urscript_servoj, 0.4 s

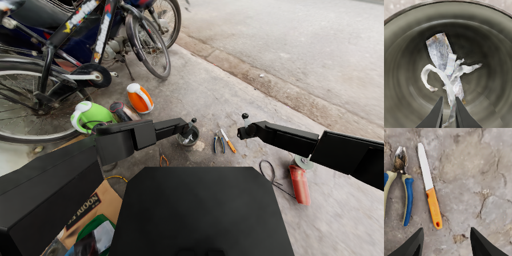R joints -34 45 75 -85 -69 -29 42, 507 -280 150, 25 4 -97, 19 -98 1, 50. L joints 41 -13 -86 52 56 2 -48, 542 69 76, 10 -11 -99, -70 -71 1, 12. Torso joints 329. Base. Camera 217 24 752, 49 1 -87, 0 -100 -1
servoj([-0.5867, 0.7864, 1.3108, -1.4787, -1.2004, -0.5089, 0.7337]) # right
rq_move(129) # right
servoj([0.7201, -0.2305, -1.4936, 0.8991, 0.9690, 0.0371, -0.8344]) # left
rq_move(223) # left
set_torso([0.329])
set_base([0.000, 0.000, 0.0000])

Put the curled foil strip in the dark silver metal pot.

rq_move(127) # right
servoj([0.7087, -0.2035, -1.4997, 0.8272, 0.9667, 0.0122, -0.8035]) # left
rq_move(234) # left
